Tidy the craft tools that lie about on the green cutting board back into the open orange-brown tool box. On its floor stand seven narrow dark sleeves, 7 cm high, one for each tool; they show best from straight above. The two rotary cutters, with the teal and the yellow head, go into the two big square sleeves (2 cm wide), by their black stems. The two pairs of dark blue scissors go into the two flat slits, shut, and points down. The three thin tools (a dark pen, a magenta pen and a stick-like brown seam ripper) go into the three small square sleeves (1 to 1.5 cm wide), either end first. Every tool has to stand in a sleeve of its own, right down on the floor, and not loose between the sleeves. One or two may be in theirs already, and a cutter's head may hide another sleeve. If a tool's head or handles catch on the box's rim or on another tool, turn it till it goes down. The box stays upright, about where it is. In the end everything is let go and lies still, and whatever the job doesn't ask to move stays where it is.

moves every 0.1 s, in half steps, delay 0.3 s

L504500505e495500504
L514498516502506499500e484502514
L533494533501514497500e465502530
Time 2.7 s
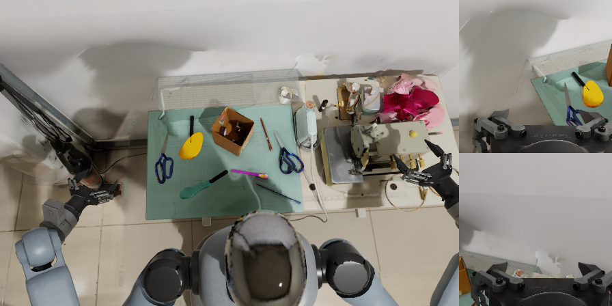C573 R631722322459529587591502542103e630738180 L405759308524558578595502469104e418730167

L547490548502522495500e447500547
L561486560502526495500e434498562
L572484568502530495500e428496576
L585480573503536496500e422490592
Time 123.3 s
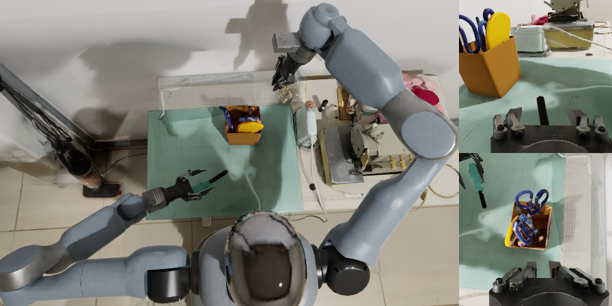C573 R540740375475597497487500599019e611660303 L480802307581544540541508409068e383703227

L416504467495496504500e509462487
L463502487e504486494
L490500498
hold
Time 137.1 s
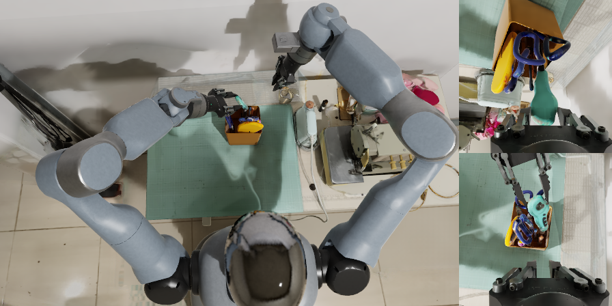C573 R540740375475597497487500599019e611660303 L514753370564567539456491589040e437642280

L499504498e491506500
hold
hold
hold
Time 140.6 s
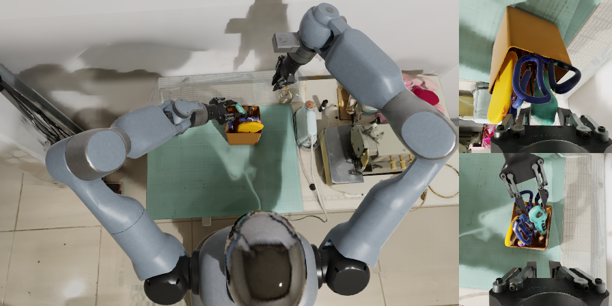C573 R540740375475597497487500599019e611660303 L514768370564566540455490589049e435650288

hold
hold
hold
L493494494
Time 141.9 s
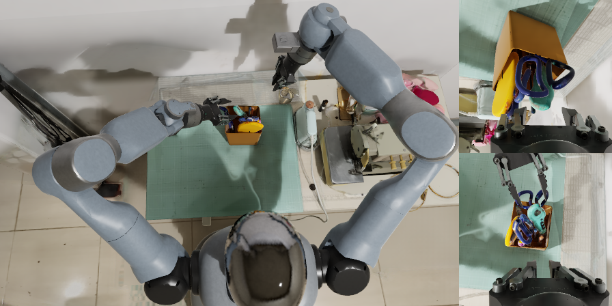C573 R540740375475597497487500599019e611660303 L508762367564566540455490589054e431647281

L489476490
L488470494
L488472493
L488472494
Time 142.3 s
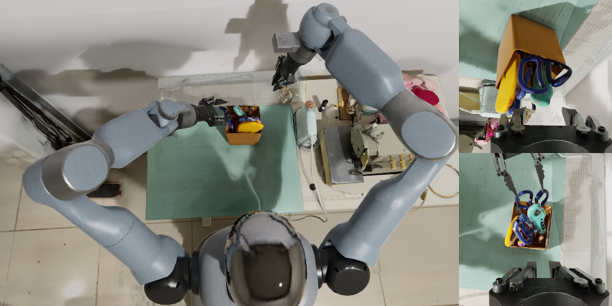C573 R540740375475597497487500599019e611660303 L506758365564566540455490589054e429644277

L489472492
L490472494
L490478494
L496488497
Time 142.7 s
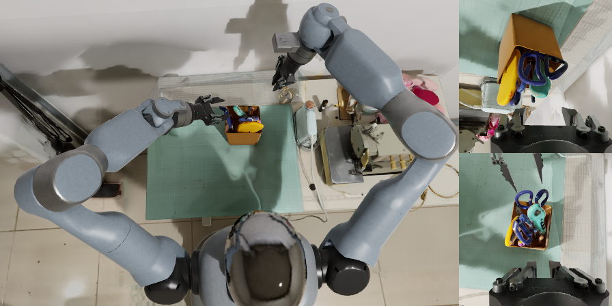C573 R540740375475597497487500599019e611660303 L503753364564566540455490589054e428642272

L499496498
hold
hold
R501528502496496506513
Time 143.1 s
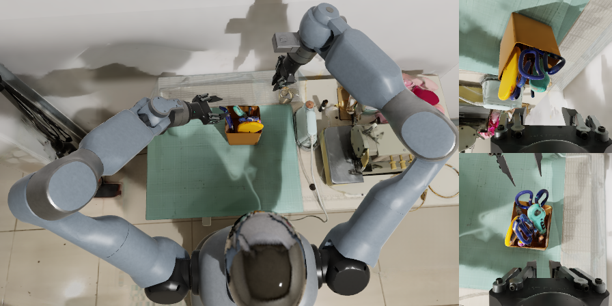C573 R540740375475597497487500599019e611660303 L502750363564566540455490589054e427641269

R503558505495490513513
R505578506492488515509
R502550504495494509500e502520513
R500546504496494511513e501518511
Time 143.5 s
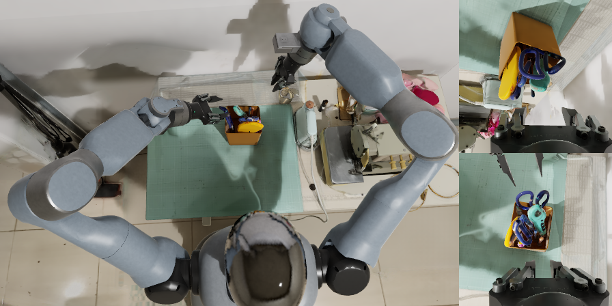C573 R541745375471595495484501599029e612663305 L502750363564566540455490589054e427641269

R502556504497492512513
R506578504493492514509
R505552502495496509500
R504548503496496511513
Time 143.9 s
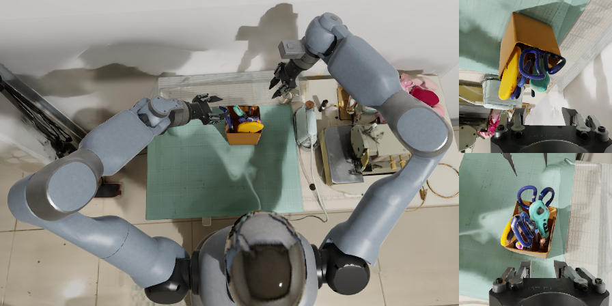C573 R540756376463592490477502597041e614669308 L502750363564566540455490589054e427641269

R502556504499494516513
R509578500495494518510
R504548500496496511500e499528512
R503546501498498510513e496524511
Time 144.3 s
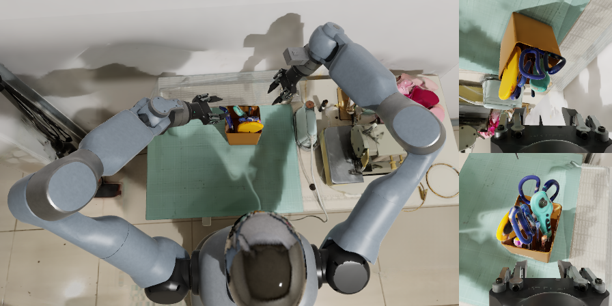C573 R541768377456588486473502596053e616677311 L502750363564566540455490589054e427641269

R503556501498496514513
R511578495494496516509
R510552498497498508500
R495540498500500504505
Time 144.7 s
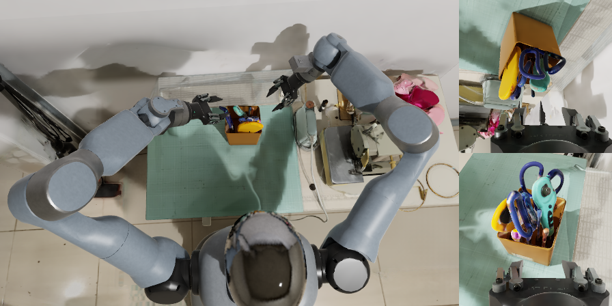C573 R541779376448583482469501595065e617685313 L502750363564566540455490589054e427641269

R483540497501498506505
R484550490498498505500
R490536494
R488524497
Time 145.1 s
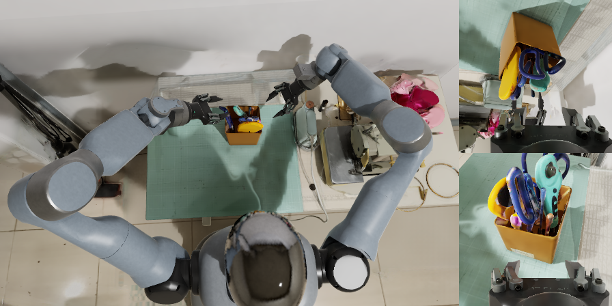C573 R541789375444580480468500595071e617692315 L502750363564566540455490589054e427641269

R485520496
R486520493
R488516494
R490514494
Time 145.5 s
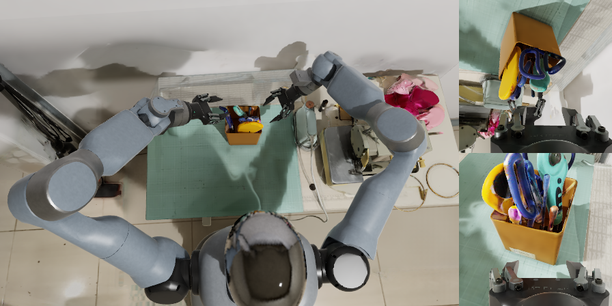C573 R539795375443579480468500595071e616695316 L502750363564566540455490589054e427641269

R490512494
R492510493
R492510493
R493512494498498501500
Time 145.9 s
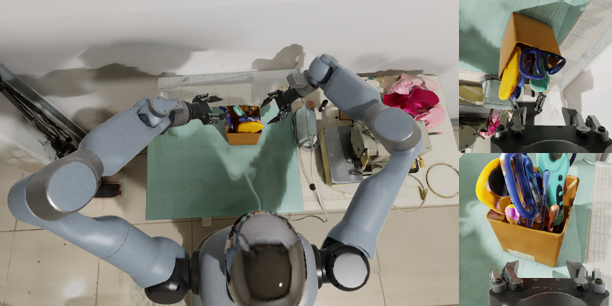C573 R537797374443579480468500595071e615697317 L502750363564566540455490589054e427641269

R496510495
R497504499
hold
hold
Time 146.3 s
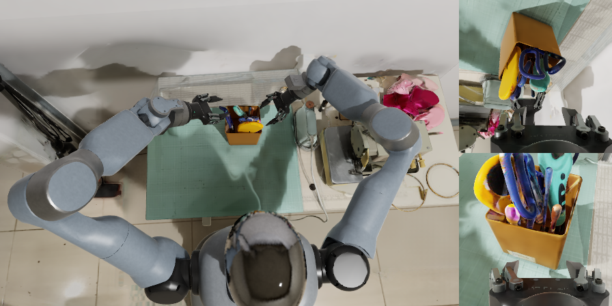C573 R536800373443579479467501594071e614697317 L502750363564566540455490589054e427641269

hold
R487516495
R474532492
R471540489
R475536490
R483526492
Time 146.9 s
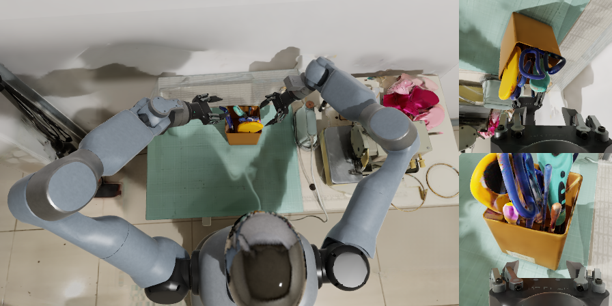C573 R534802373442579480467501594071e613699318 L502750363564566540455490589054e427641269

R488520494
R492512493500504500500
R493506490500508500500
R492502479500514500500
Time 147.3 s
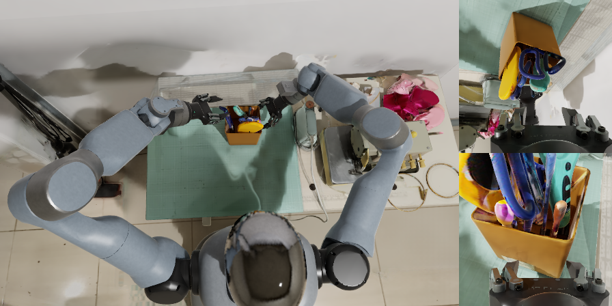C573 R530807372442579479467501594072e612701319 L502750363564566540455490589054e427641269

R490500474498518501500
R485500463499520503500
R483500459498522501500
R479500455498524501500
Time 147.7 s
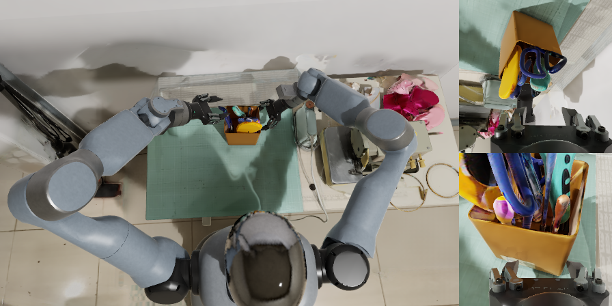C573 R530808371441579486477500597072e615700317 L502750363564566540455490589054e427641269

R477498456498524501500
R477498456496524502500
R478500457496520502500
R481500465498514501500
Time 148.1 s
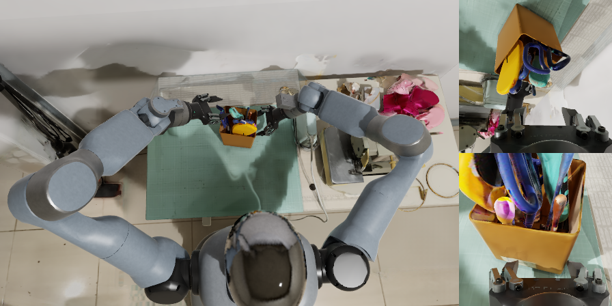C573 R527808366439579499497499600073e623697312 L502750363564566540455490589054e427641269

R483500468498512501500
R485500472498510501500
R486500476498508501500
R485500478496506502500
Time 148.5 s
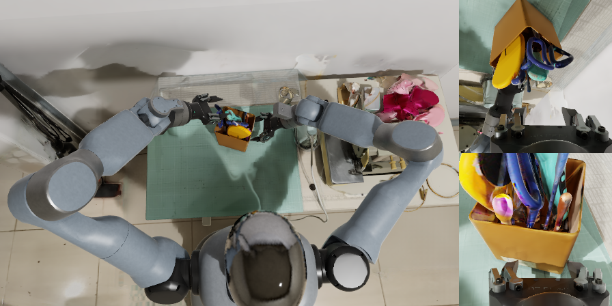C573 R525808362440579507511499599073e627697309 L502750363564566540455490589054e427641269

R486500480496508502500
R486500480498508501500
R489500481498506501500
R491500485
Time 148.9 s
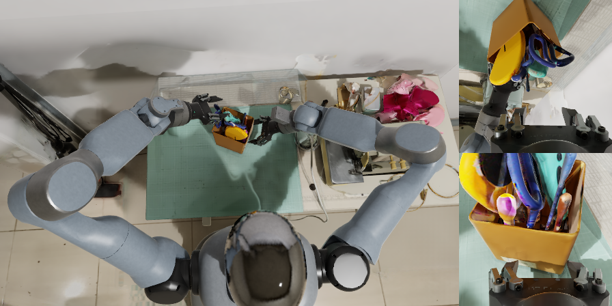C573 R523808360440579511518500598073e629697308 L502750363564566540455490589054e427641269

R494502487
R495502489
R495502489
R495502489
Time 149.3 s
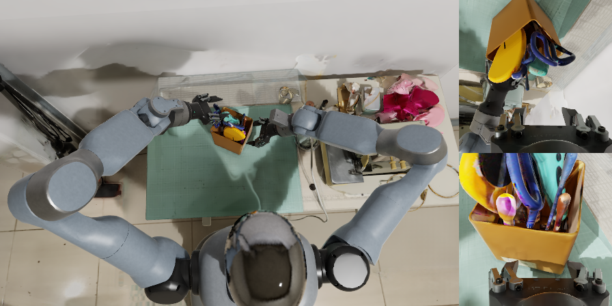C573 R522808359440579513521500598073e629697307 L502750363564566540455490589054e427641269

R496500491
R497500493
R497502495
hold
hold
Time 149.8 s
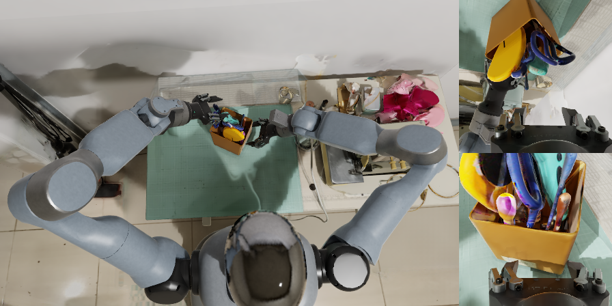C573 R522808358440579512521500598073e629697307 L502750363564566540455490589054e427641269

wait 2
R514486496
R528472493
R545450497
R555438503
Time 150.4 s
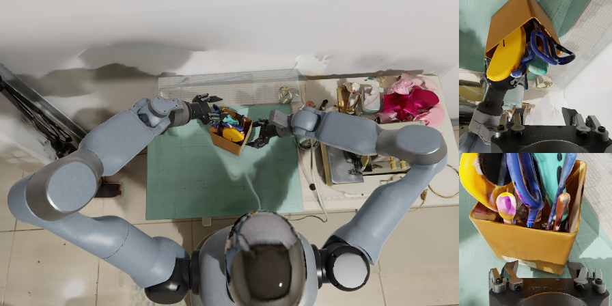C573 R522808357440579511520501598073e631696306 L502750363564566540455490589054e427641269

R557424504
R558418501
R537446507
R514480511
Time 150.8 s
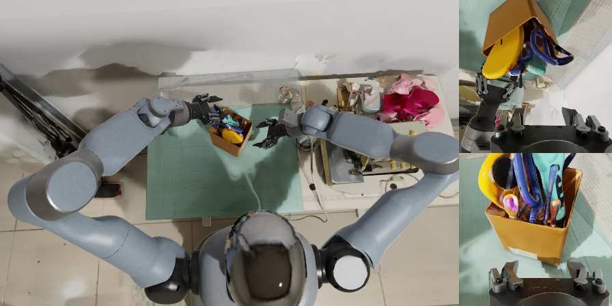C573 R531797354440579510520502598073e637692299 L502750363564566540455490589054e427641269

R505500506
R507498510
R507498510
R508498512
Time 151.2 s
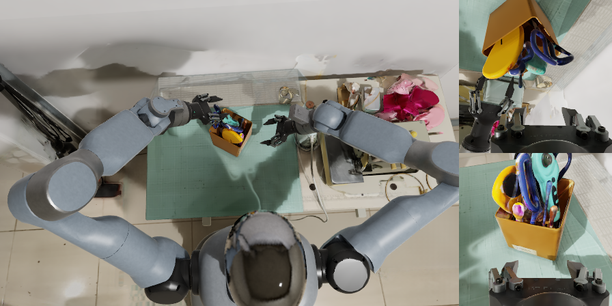C573 R535790353439579511520502598073e641689293 L502750363564566540455490589054e427641269

R505498511
R503498507
R503500505
hold
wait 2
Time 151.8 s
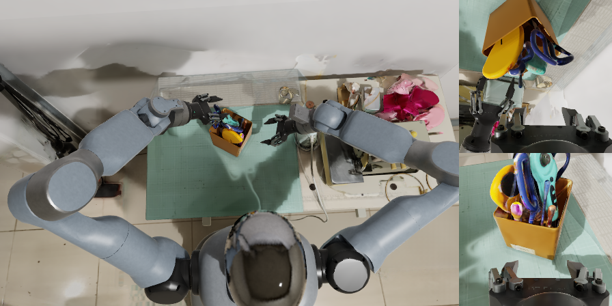C573 R535790354440579511520501598073e642689293 L502750363564566540455490589054e427641269

hold
hold
hold
hold
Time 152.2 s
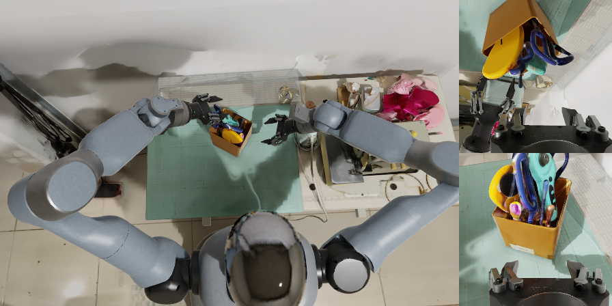C573 R535790355440579512520501598073e642689293 L502750363564566540455490589054e427641269

hold
hold
hold
hold
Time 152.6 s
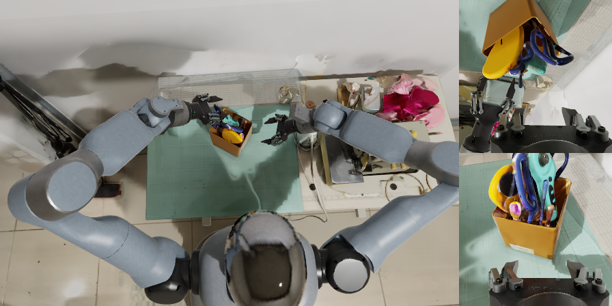C573 R535790355440579512520501598073e642689293 L502750363564566540455490589054e427641269

hold
hold
hold
hold
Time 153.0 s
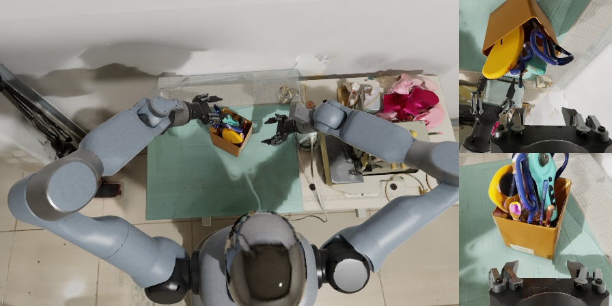C573 R535790355440579512520501598073e642689293 L502750363564566540455490589054e427641269

done
